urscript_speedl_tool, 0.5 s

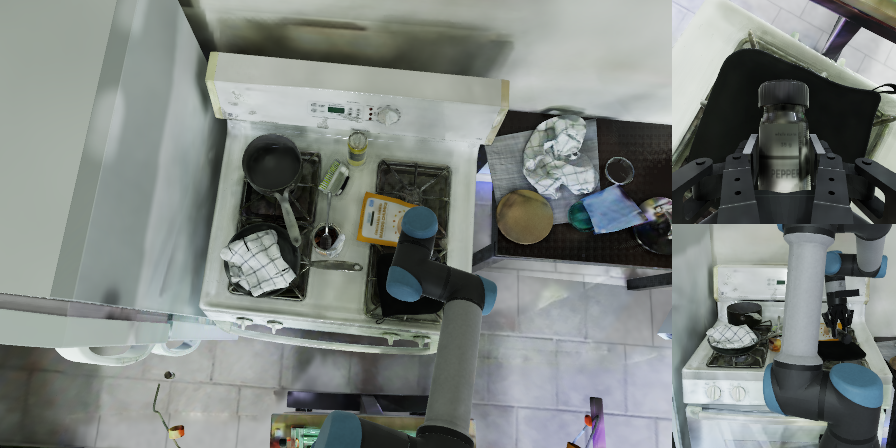R 207 1316 138, 9 94 -33, -91 -6 -41, 35. Camera 1597, 0 98 21, 100 0 0

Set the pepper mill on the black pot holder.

speedl(in_tool([-0.021, -0.011, 0.050, -0.02, 0.11, -0.01]), a=5)
rq_move(211)
